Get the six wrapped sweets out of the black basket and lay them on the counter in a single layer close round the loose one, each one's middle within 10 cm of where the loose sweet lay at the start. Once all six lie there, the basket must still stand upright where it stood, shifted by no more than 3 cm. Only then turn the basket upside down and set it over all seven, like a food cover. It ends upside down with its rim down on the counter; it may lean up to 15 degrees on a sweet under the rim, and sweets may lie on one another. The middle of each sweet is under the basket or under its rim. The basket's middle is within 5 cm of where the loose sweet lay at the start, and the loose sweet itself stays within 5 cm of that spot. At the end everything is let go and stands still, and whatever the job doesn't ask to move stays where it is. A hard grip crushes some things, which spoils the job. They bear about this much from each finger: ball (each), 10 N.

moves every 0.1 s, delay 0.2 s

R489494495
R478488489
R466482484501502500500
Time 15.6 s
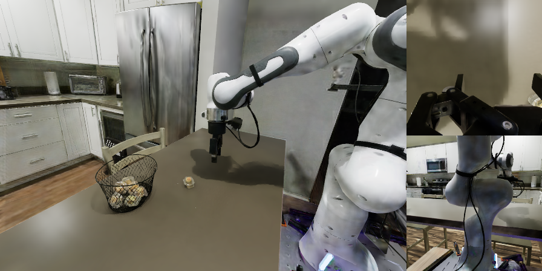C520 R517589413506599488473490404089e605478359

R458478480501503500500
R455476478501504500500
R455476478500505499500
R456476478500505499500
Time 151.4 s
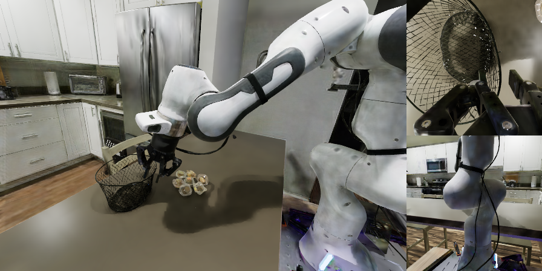C520 R461583366468595504594532489036e591479356

R501499500500500500464
R501499500500500500467
R501499500500500500477
R501499500500500500487
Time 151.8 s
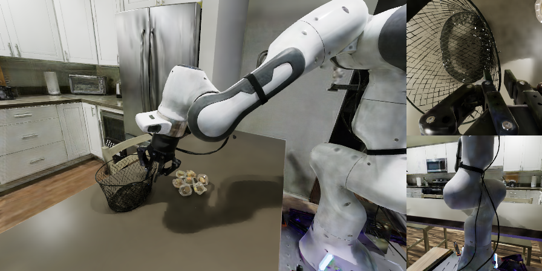C520 R461583366468595504594532489018e591479356

hold
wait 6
R501478500500502499497
R501456500499503497497
R503445502498508491497
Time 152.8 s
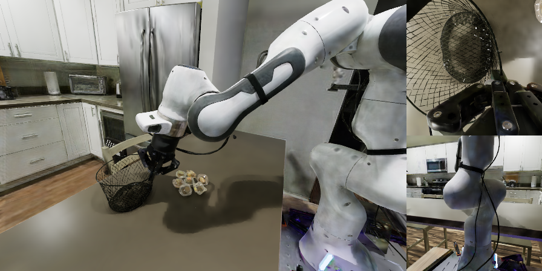C520 R461583366468595504594532489003e592479357

R504440503498512486497
R504449504498516482497
R503460505497518480497
R501471505496519479497
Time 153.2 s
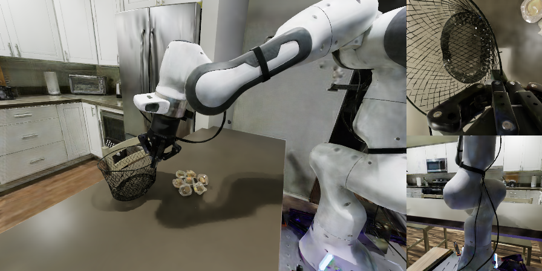C520 R463572366474597502595526484003e595479358

R498478506496520479497
R496484508495520478497
R495486508495520478497
R495487509494520478497
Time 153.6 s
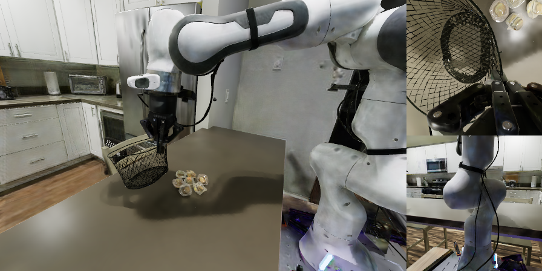C520 R468559367493600499595506470003e592479357

R495487509493520478497
R496487509492520479497
R497487509492520479497
R497489509491519480497
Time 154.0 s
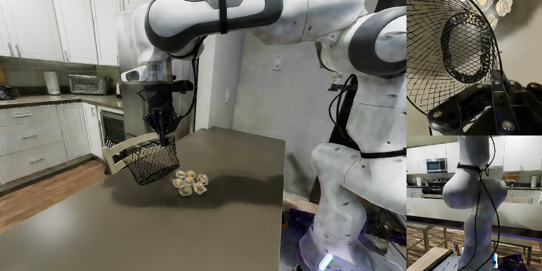C520 R472554369515598487586481453003e579483354

R498491509491519480497
R498494509490519480497
R499497510489519481497
R500500510488518481497
